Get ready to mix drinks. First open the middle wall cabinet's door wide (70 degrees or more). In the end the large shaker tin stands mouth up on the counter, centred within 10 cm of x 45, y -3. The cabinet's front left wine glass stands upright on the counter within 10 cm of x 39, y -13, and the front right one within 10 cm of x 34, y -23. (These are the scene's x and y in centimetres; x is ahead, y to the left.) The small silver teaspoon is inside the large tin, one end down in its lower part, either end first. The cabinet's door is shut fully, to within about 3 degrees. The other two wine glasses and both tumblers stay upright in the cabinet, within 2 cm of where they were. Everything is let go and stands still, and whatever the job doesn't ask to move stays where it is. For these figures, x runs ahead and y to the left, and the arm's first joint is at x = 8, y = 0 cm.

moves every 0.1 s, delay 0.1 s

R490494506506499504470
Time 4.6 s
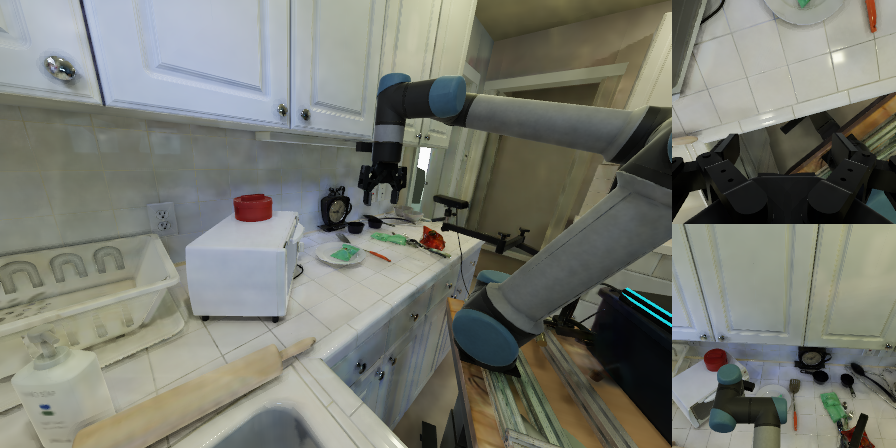C518 R535533405501600498587500549085

R479489513513499508470
R466481521522498513470
R455476527529497517490
R449472530533496520485
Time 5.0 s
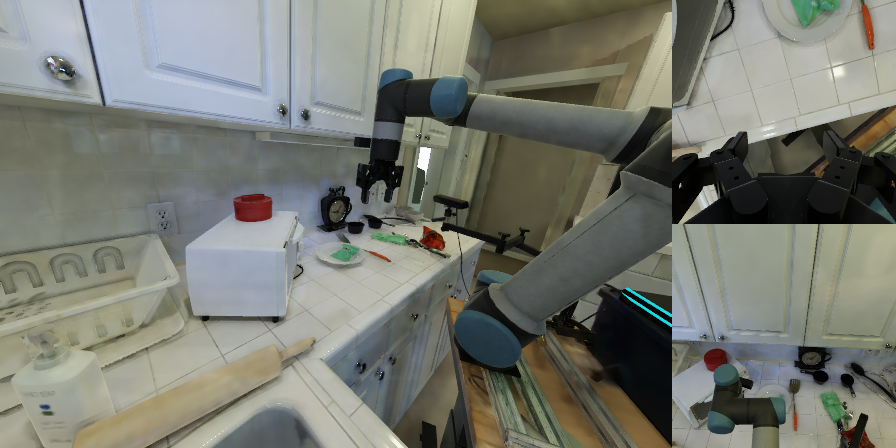C518 R530531408495600507587501550063

R446469531535496522500
R447467529536496523500
R449467527537496524500
R452466524537496524500
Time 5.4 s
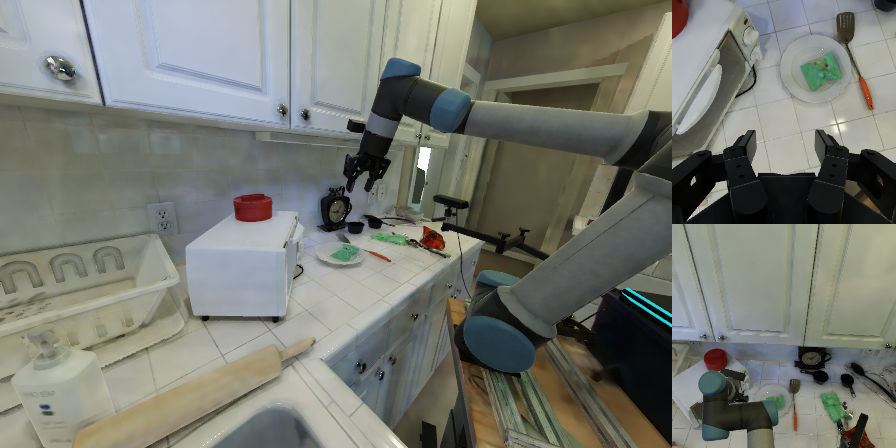C518 R518523416477591534585501553055

R455466521536496524500
R459466518536496525500
R462466515536496525500
R466467512536496525500
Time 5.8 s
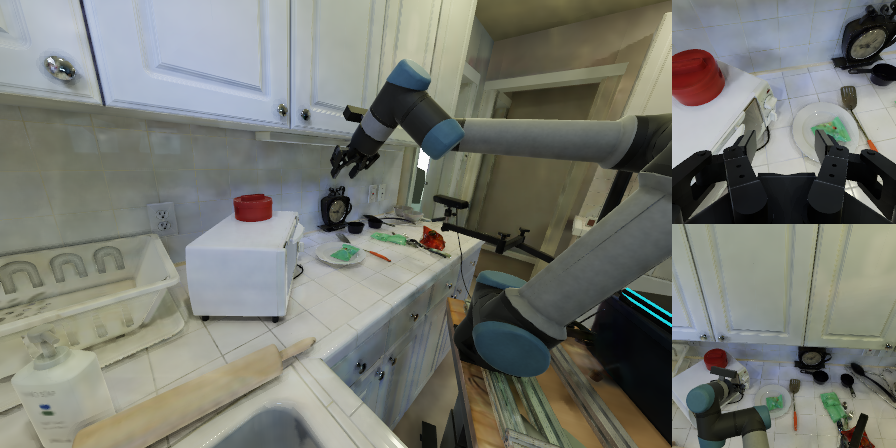C518 R506515422458570558582502557055

R469467510535496526500
R473467507535496526500
R476467505535496526500
R479467502534496526500
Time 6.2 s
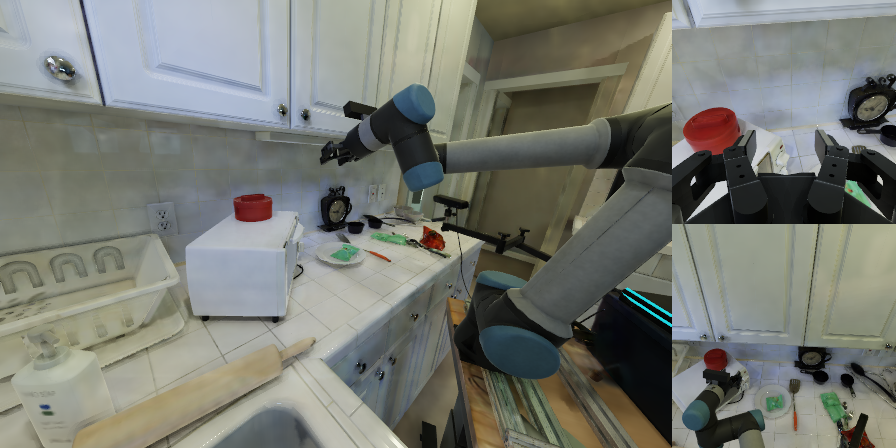C518 R497505425443539573580503560055

R482467500534496527500
R484467497534496527500
R486467496534496527500
R487468495534496527500
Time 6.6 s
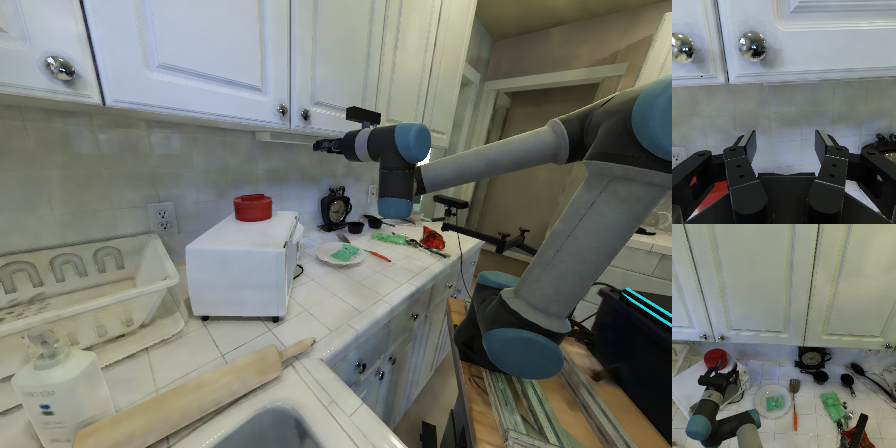C518 R492496426436503577577503564055

R487468494534496527500
R488470495532496526500
R489472495530496524500
R491477496526497520500
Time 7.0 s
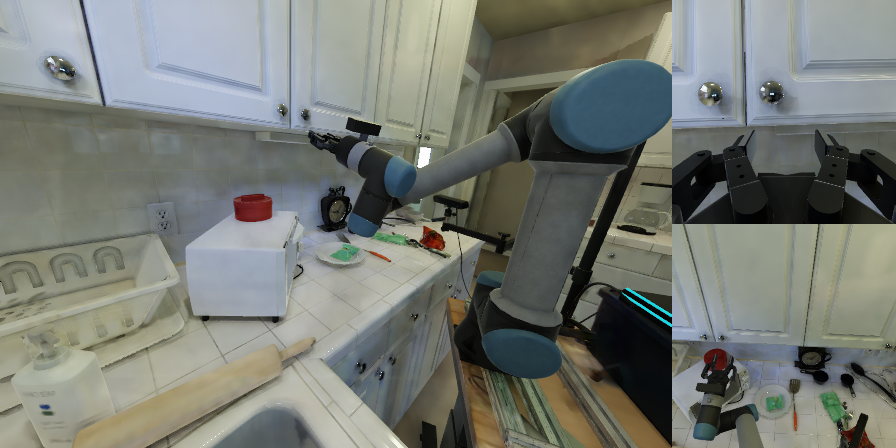C518 R489488424437468570574503568055

R492481497522497516500
R494488498515498511500
R496493499509499507500
R498497500505500503500
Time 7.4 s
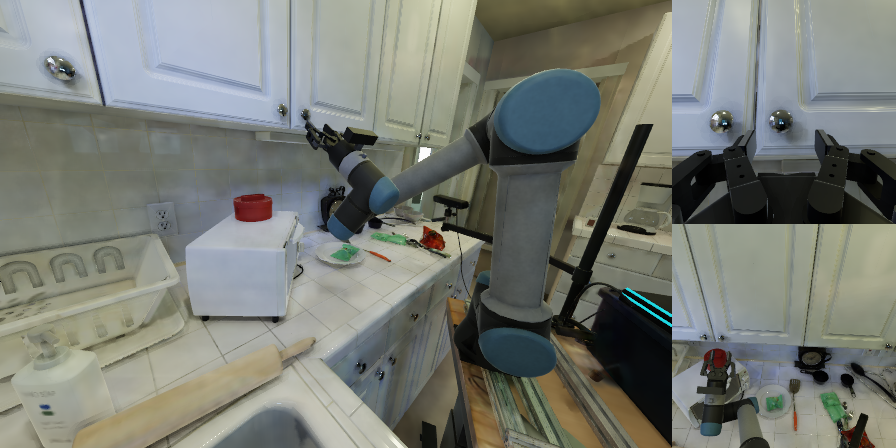C518 R487482423441446560572501570055

hold
hold
R499501501
R499502501
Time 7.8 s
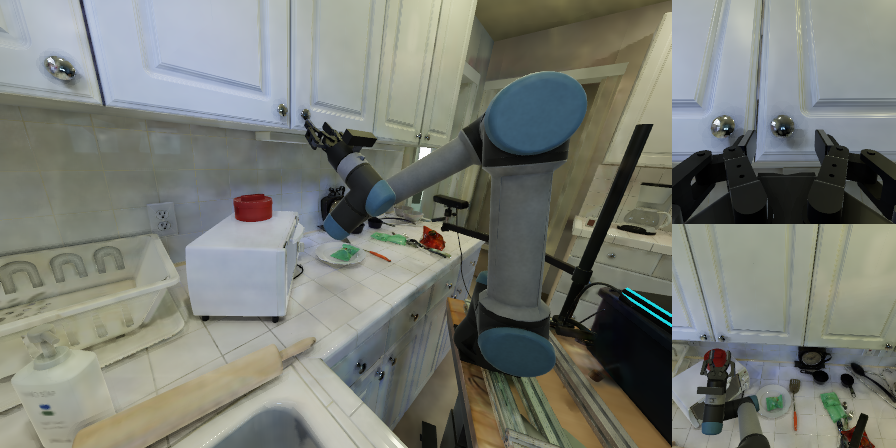C518 R487482423443443559572500570055

hold
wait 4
R495496504500499500489
R491492507500499500489
R485487512500500500489
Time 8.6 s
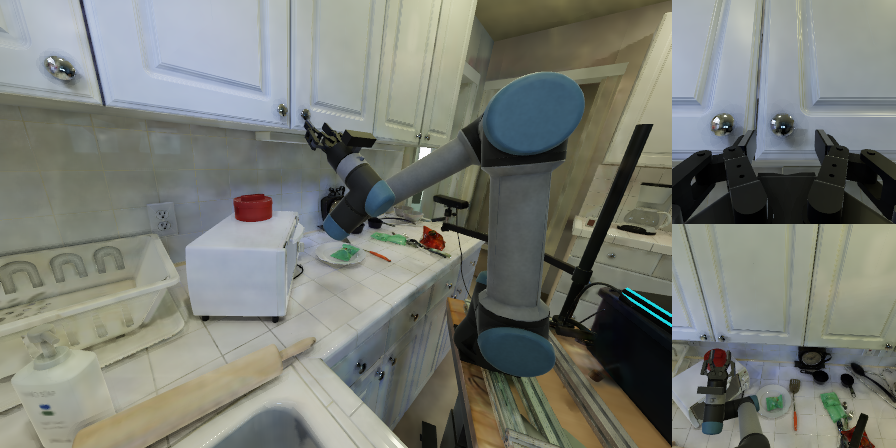C518 R486482424442443559572500570055

R481483515
R481482516
R481482516
R485486513
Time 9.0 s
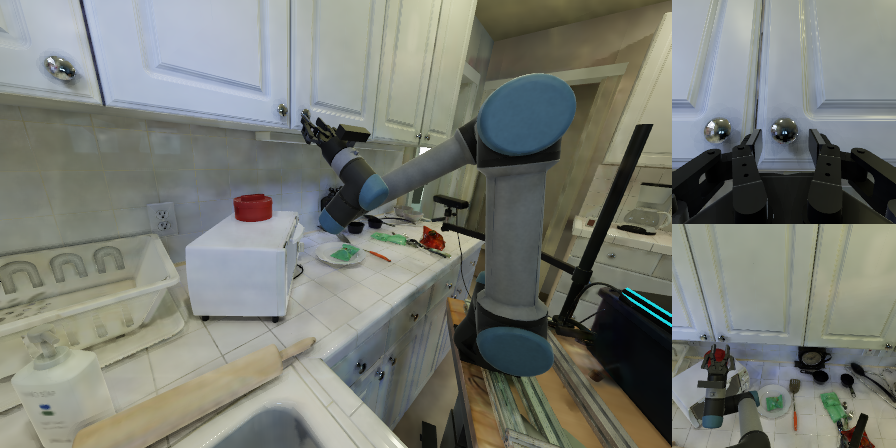C518 R482479427442443559572499570044

R488489511
R492492507
R495495504
R497497502
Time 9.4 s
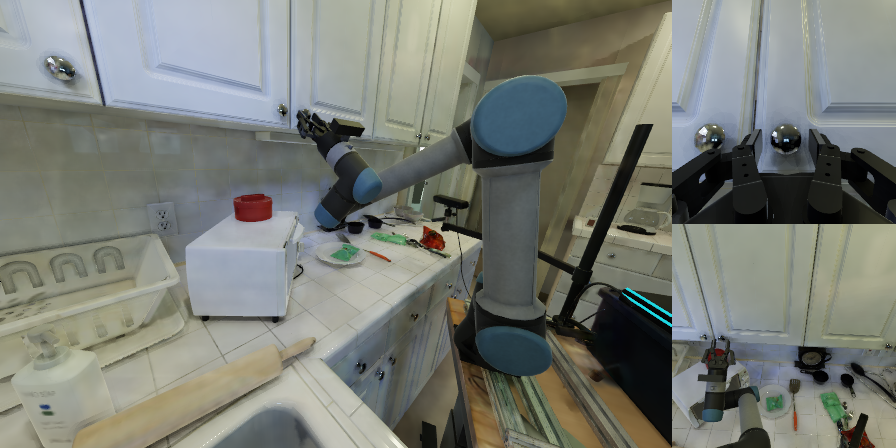C518 R479476429443443559572499570044

R498498501
hold
hold
hold
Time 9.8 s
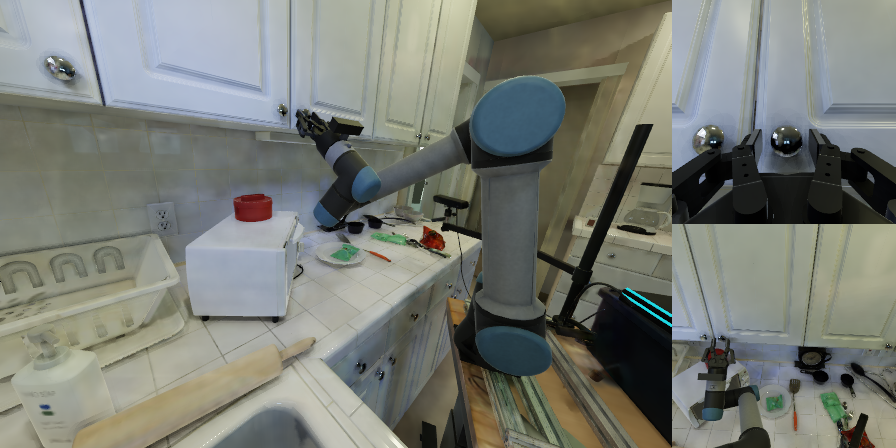C518 R479475430443443559572499570044

R500500500500499500460
R500500500500500500460
R500500500500500500460
hold
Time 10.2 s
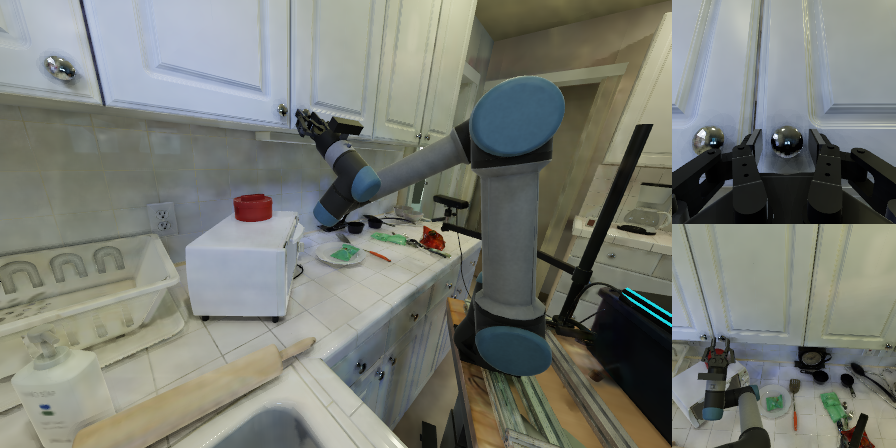C518 R479475430443443559572500570037

R501501500500500500470
R500500500500500500471
R500500500500500500471
hold
